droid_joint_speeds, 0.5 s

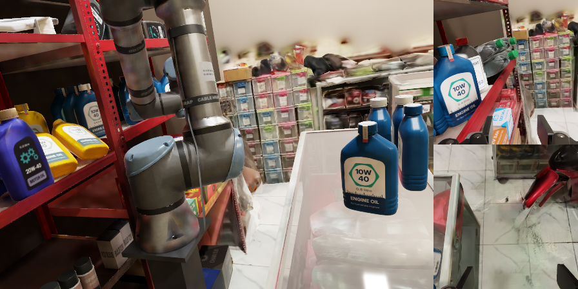R joints -73 -54 -112 -77 81 15, 376 -456 408, 46 -2 -89, -1 -100 2, 87. L joints -58 -103 -129 38 75 12, 629 542 305, 93 27 -23, 24 -96 -14, 50. Camera -551 8 391, 89 36 -28, 32 -93 -16

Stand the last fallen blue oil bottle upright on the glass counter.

[0.00, 0.00, 0.00, 0.00, 0.00, 0.00, 0.00, 0.00, 0.00, 0.00, -0.01, 0.00, 0.00, 0.43]
